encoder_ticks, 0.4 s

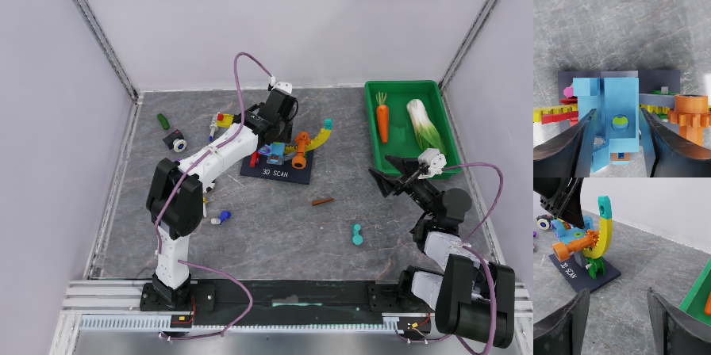R joints -14 65 11 68 -53 12, 295 -235 202, 76 64 14, 65 -76 0, 55. L joints -36 114 98 -31 -19 -19, 440 31 150, 71 -13 -70, -17 -98 1, 42. Camera -149 24 948, 48 4 -88, 1 -100 -4
1889,2786,2173,2827,1442,2179,55,1643,3348,3161,1700,1835,1831,42

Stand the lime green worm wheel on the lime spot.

1889,2786,2173,2827,1442,2179,55,1639,3349,3161,1687,1832,1827,43
